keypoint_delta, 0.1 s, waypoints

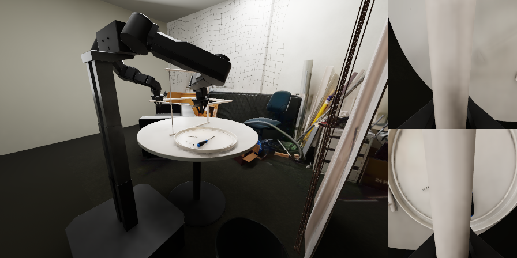R 49 203 986, 6 100 7, 75 1 -67, 20. L -307 212 1295, 6 100 7, 75 0 -66, 23. Camera 409, 0 31 95, 100 0 0

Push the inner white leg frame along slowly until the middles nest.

R498542484489500491495500485 L491508496490501489482499495
